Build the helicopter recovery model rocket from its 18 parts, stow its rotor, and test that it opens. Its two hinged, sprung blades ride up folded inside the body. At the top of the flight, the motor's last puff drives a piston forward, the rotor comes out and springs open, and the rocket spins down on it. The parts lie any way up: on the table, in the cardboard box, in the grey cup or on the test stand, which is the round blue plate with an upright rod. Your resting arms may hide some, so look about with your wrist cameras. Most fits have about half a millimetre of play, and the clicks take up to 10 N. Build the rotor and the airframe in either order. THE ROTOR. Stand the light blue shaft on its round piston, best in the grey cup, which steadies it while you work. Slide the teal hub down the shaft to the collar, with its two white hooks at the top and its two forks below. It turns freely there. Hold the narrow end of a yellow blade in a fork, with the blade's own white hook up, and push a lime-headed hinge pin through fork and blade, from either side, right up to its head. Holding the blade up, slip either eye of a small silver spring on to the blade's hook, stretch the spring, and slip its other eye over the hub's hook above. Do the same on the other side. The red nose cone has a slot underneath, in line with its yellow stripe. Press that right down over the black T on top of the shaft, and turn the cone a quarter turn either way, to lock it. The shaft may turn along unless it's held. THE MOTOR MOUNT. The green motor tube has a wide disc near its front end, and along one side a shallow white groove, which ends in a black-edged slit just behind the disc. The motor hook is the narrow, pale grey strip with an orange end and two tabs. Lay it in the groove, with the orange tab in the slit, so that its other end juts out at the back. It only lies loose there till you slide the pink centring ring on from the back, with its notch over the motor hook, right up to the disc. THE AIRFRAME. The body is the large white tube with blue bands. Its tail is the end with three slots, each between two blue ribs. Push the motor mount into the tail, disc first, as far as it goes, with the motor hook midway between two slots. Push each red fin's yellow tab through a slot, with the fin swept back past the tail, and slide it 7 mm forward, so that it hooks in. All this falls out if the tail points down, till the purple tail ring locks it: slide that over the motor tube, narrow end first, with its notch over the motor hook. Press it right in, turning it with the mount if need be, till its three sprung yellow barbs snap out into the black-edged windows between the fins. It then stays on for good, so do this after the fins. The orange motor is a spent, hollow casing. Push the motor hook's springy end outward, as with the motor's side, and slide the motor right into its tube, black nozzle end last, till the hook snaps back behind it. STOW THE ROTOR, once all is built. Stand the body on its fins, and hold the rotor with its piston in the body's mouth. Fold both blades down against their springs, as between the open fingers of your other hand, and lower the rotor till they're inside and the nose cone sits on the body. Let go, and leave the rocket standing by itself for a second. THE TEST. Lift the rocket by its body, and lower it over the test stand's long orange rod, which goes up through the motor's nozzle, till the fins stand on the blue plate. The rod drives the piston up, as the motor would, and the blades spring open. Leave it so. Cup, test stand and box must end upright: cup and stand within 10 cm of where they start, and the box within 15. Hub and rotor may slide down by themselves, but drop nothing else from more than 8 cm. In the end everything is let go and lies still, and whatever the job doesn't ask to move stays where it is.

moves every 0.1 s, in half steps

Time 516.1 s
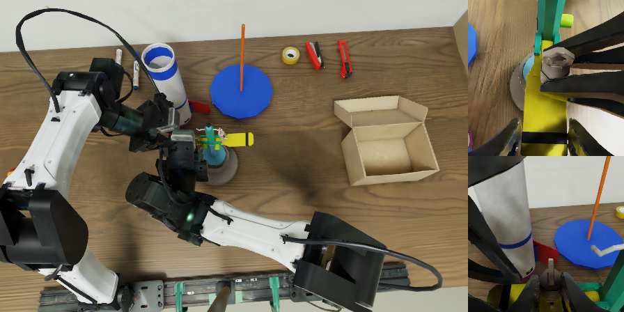C570 R472653322505525597600497496014 L465660321571570495501493400029

R504482508
R504484504
R506486504
R506486504
R506486504
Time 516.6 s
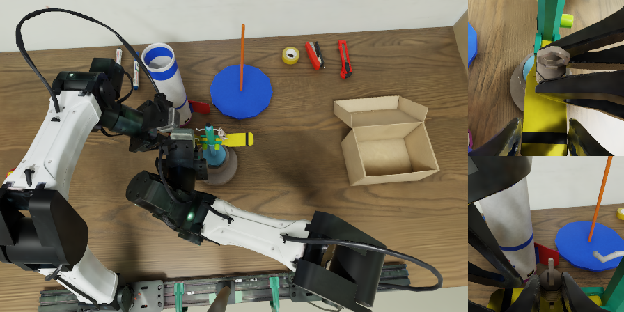C570 R472653322505525597600497496014 L465660321571570495501493400029

R504486502
R504486502
R502488500
R502488500
R502488500
R502488500
R502488500
R502488500
R502490500
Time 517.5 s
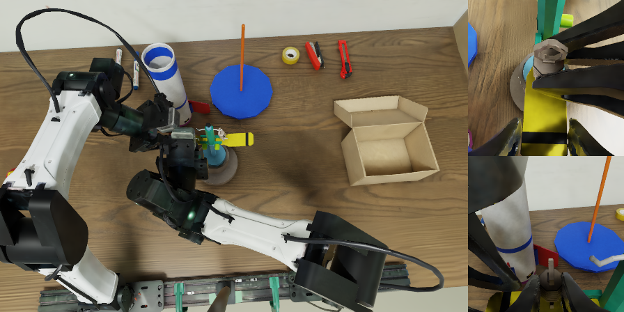C570 R472652322505525597600497496014 L465660321571570495501493400029

R502492500
R500496500
hold
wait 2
R502494500502498502490
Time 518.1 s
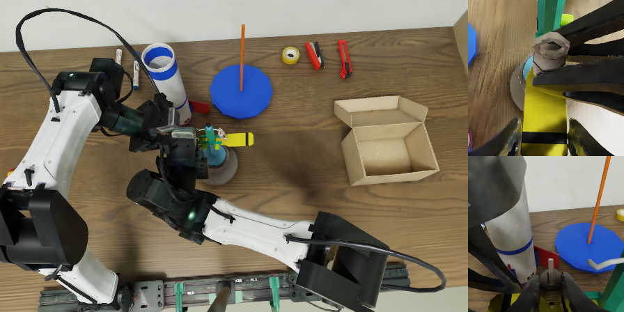C570 R472651322505524597600499496014 L465660321571570495501493400029

R502490498504496504490
R504500498506492502490
R506520496504490496490
R504536496503488488490
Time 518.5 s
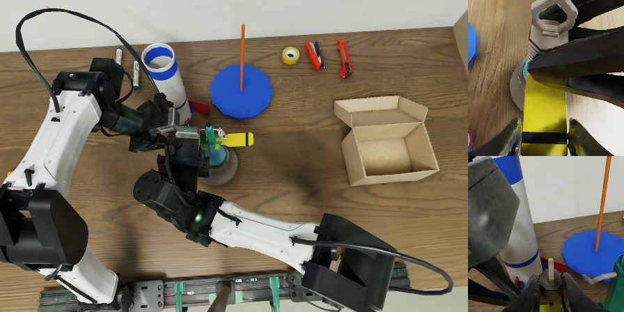C570 R473648323501518598600506497014 L465660321571570495501493400029

R500538496499490486490
R500536496497492486490
R500538496495492488490
R500536498495494490490
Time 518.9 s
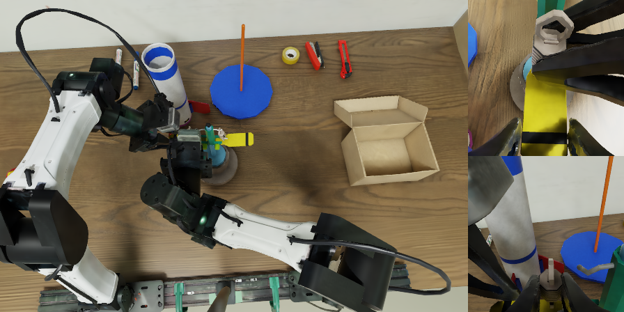C570 R474650322500518598600503499014 L465660321571570495501493400029

R498532498494494492490
R496528498494494494490
R496528498496494494490
R496526498496496494490
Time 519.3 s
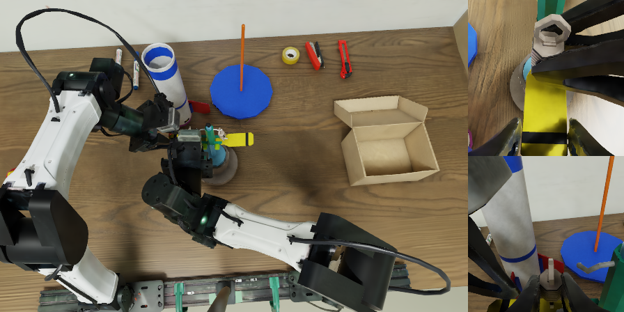C570 R474651323500518598600503500014 L465660321571570495501493400029

R498528496494496492490
R498524498494496494490
R498522498496498494490
R498516500
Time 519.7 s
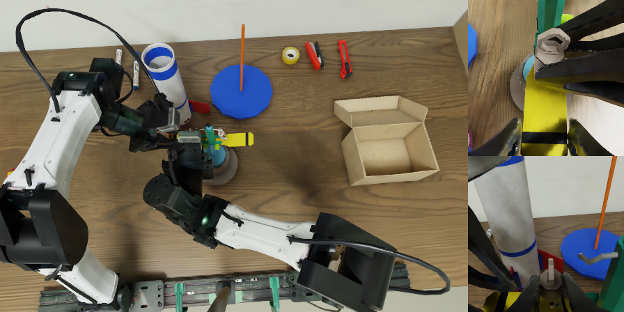C570 R473652322498519598600501501014 L465660321571570495501493400029

R498512500
R498512500
R498508500
hold
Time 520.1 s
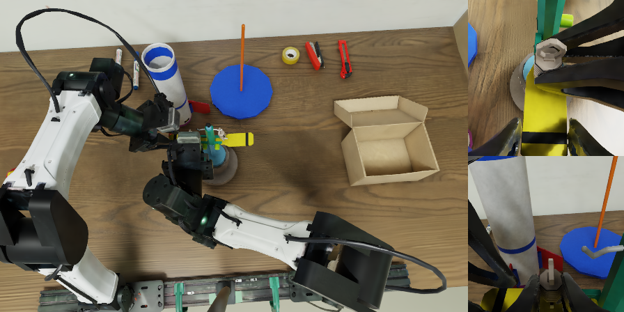C570 R473654322499520598600499501014 L465660321571570495501493400029

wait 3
R500498498
R498498496
R500500498
hold
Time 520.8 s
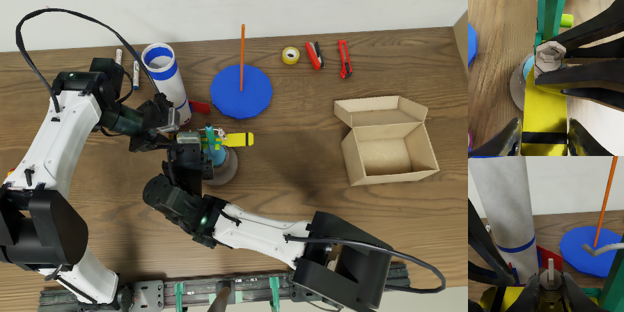C570 R473654322499520598600499501014 L465660321571570495501493400029

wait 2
R506498504
R512498509
R514500509
R516498507
R518498503
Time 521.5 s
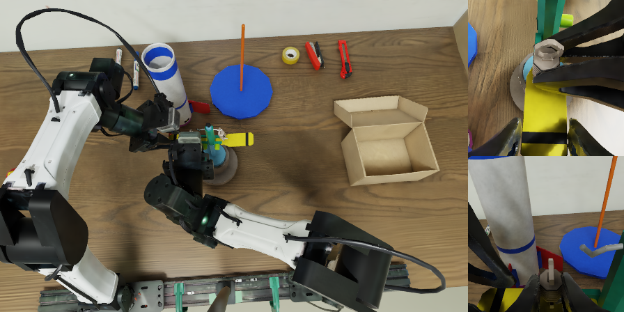C570 R474654323499519598600500502014 L465660321571570495500493400029

R520496501
R522494499
R520494499
R520494499
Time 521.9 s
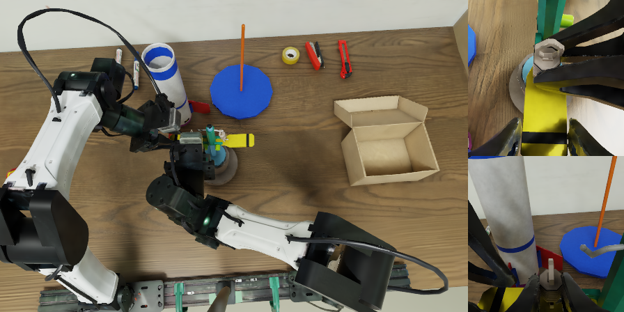C570 R474654322498520598600500502014 L465660321571570495500493400029

R518494499
R518494499
R518494501
R518494501
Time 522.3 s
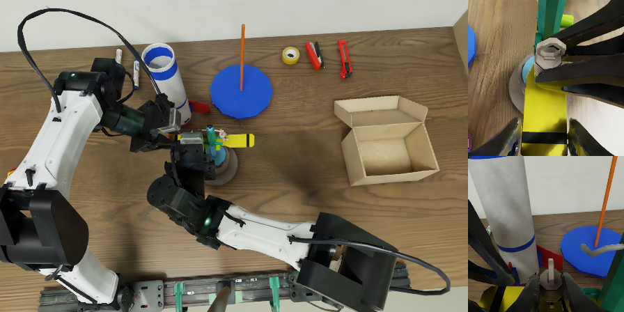C570 R475654322497520598600500503014 L465660321571570495500493400029

R518494501
R512494503
R502494500
R498494500
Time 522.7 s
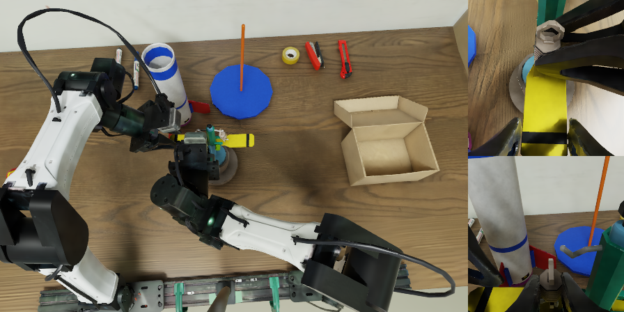C570 R477654322499520598600499501014 L465660321571570495500493400029

R498494500
R498494500
R498496500
R498494500
R498496500
R498496500
R498496500
R498496500
R498496500
R498496500
R498496500
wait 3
R492484500502500506490
R488470499501504510490
R486468495499504510490
R486464493499506512490
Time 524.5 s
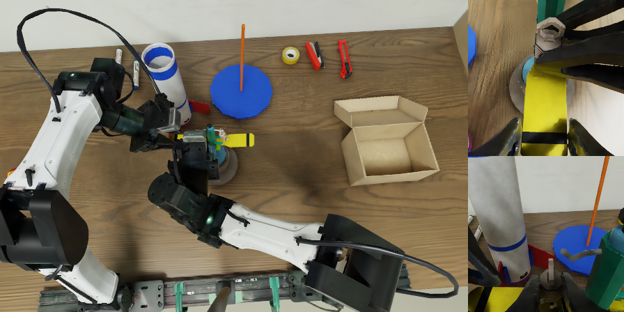C570 R477653322500522598600497501014 L465660321571570495500493400029

R490468497501506516490
R490472499501504518490
R494470504501504518490
R498466508503504516490
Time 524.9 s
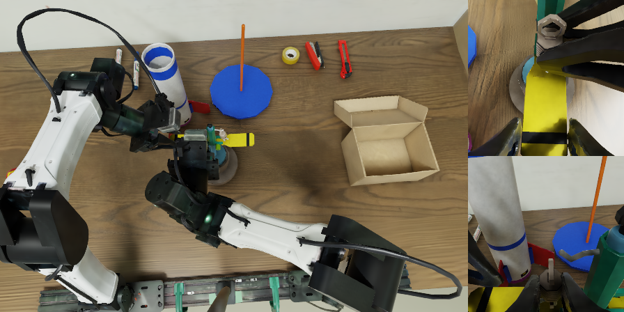C570 R477653322500524597600499500014 L465660321571570495500493400029

R498466508503504516490
R496470506503504512490
R498472506503504512490
R498472506505504510490
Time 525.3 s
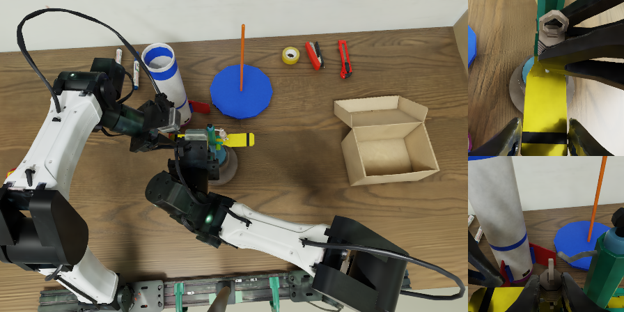C570 R477653322500525597600500500014 L465660321571570495500493400029

R496472506505504510490
R496474506503504510490
R498474506503504510490
R496474506505504510490
R496476506506504508490
R498480506504502506490
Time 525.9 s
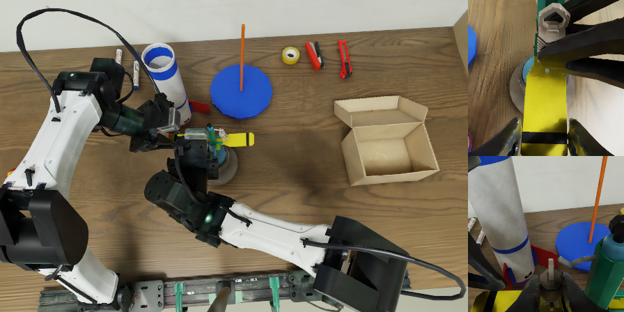C570 R477651322500524597600502500014 L465660321571570495500493400029

R500482504504502506490
R500486504504502504490
R500488504
R500492502
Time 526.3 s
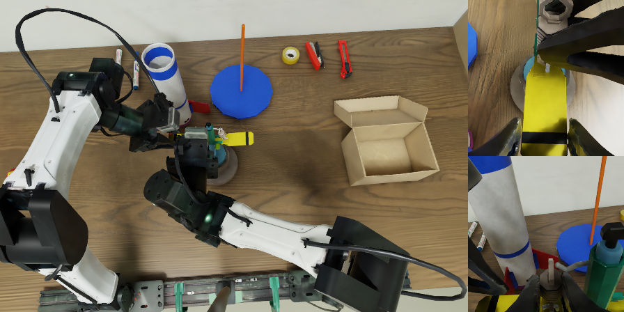C570 R476650322500523597600504499014 L465660321571570496501493400029

R500494502
R500496502
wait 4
R500500500498500500490
R500500500496500500490
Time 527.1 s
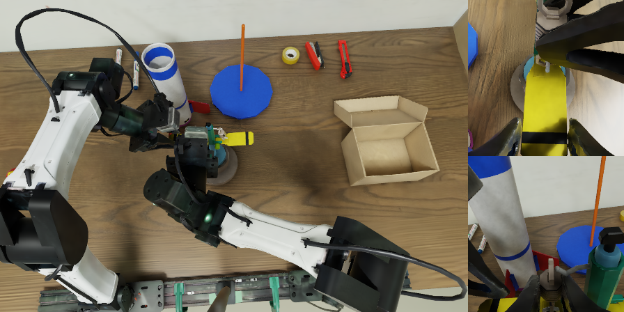C570 R476650322500523597600504499014 L465660321571570496501493400029

R500500500492498500490
R500498500490498501490
R500498498488498505490
R500496498488500505490
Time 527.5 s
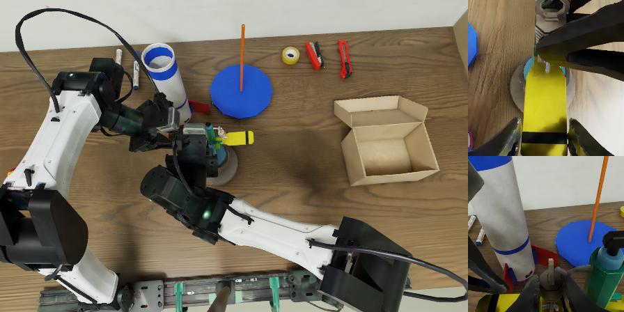C570 R476650322500529596600502500014 L465660321571570496501493400029

R500496498490500507490
R500494498490500507490
R500494496490500505490
R498492496490500505490
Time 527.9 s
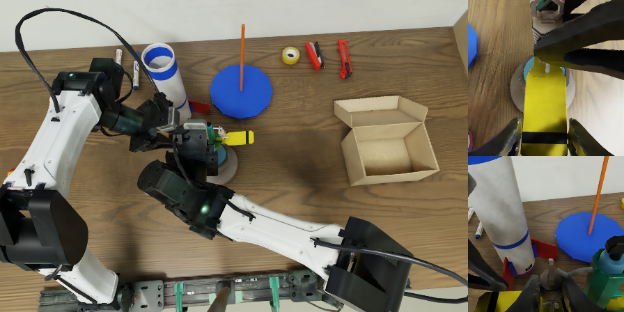C570 R477650323499535594600502500014 L465660321572570496501493400029

R500492496490500505490
R500490496490500507490
R498490496490500507490
R498490496490500505490
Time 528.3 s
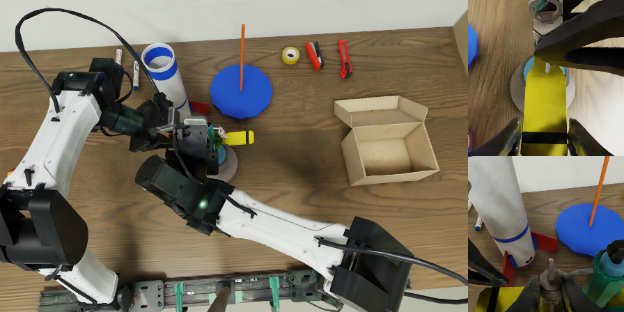C570 R477650323499541591600502500014 L465660321572569496501493400029

R498492496490500505490
R496494496490500503490
R496498496488500501490
R494502496488498499490 L498502502
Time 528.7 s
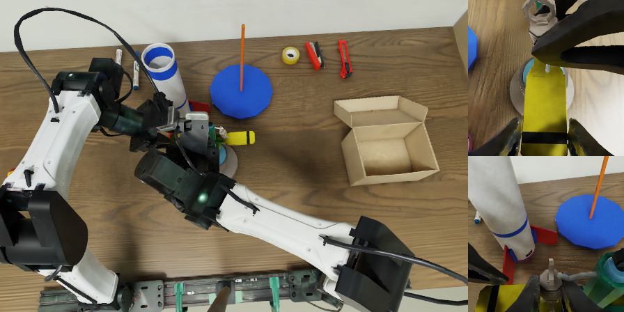C570 R477650323498548588600503501014 L466659321573569496501493400029

R492508496488498499490 L496504502
R490514495486498497490 L496508504
R490512495486498495490 L496508504
R488512493488498495490 L494508504500500506490
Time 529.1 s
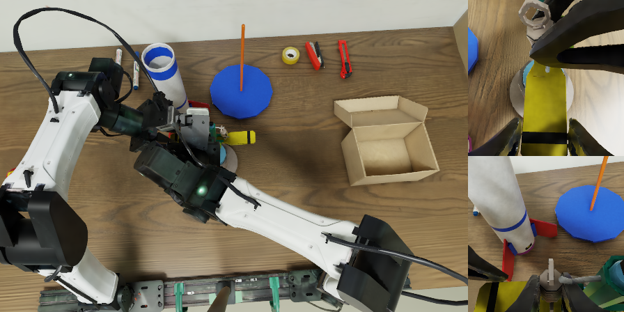C570 R477650323498554584600503501014 L466659321573568496501493400029

R490510493488498497490 L494510504502500506490
R490508493488498497490 L494510504502500506490
R490506491486498497490 L492510502500500506490
R488508491486498497490 L492512502500500508490
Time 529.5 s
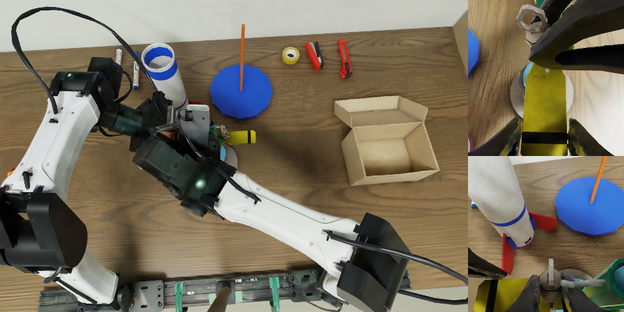C570 R477650323498559580600503501014 L466658321574567496501493400029

R488508491486498497490 L492514502500500508490
R488506491488496497490 L492516504500500508490
R488504491488496497490 L492516502498500508490
R488504491490496497490 L492518504498500508490
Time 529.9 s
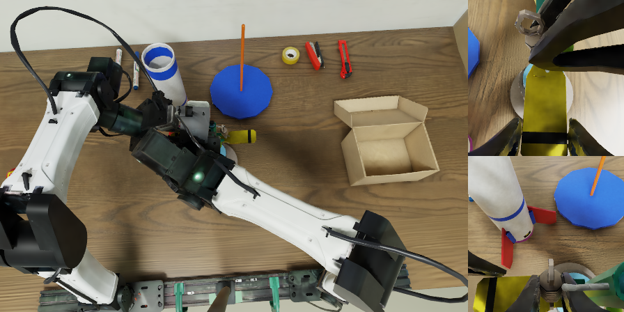C570 R477650323498564577600503501014 L466657321574567496502493400029

R488504491494496498490 L490518503500502508490
R488504491 L490520503500502508490
R489504489 L492520504500502508490
R489504489 L492520504500502508490
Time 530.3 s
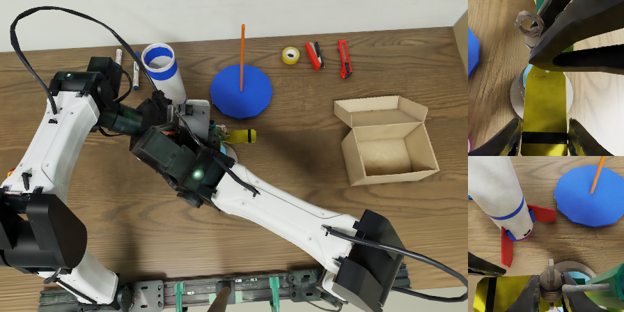C570 R477650323498565576600503500014 L466657321574567496502493400029

R492504494 L492520504500502508490
R492504494 L490520503500502508490
R494504496 L490518503500502508490
R494504496 L492520502500502508490
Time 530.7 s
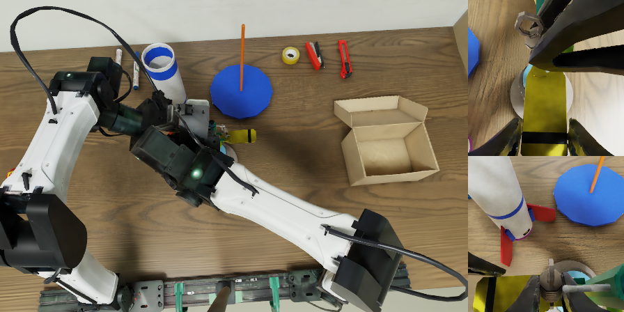C570 R477651323498565576600502500014 L466657321574567496502493400029

R498504492504498496490 L492520504500502508490
R505504490508496494490 L492520504500502508490
R507500490516498495490 L492520502500502508490
R507498488522498495490 L492520502500502508490
R511496489524500495490 L494516502500502506490
